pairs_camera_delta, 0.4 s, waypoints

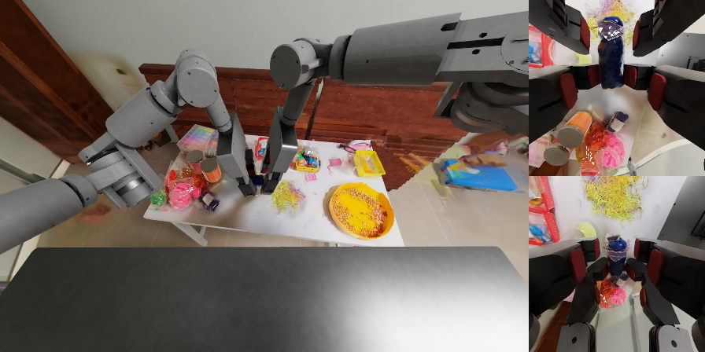R 4 18 694, -20 56 80, 1 82 -57, 86. L -49 35 699, 20 56 80, 0 82 -58, 26. Base. Head 0 55. Camera 738, 0 -57 -82

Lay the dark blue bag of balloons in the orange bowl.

R: position x=+0 y=+0 z=+1 grip=-16 | L: position x=+0 y=+0 z=+0 rotation rx=+0.0 ry=+0.0 rz=+0.1 grip=-9 | base forward=+0 left=+0 turn_left=+0.0 | head pan=+0.0 tilt=-0.1
